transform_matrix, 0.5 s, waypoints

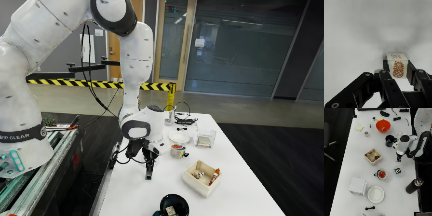R 441 54 25, 0 -1 -100, 14 99 -1, 30. Camera 348 -519 615, 19 90 -38, 98 -16 10
matrix: -0.990 0.141 -0.005 0.441 0.141 0.990 -0.005 0.054 0.004 -0.006 -1.000 0.025; gripper: 0.030

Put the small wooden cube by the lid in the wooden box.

matrix: -0.990 0.141 -0.008 0.449 0.141 0.990 -0.005 0.053 0.007 -0.006 -1.000 0.100; gripper: 0.000
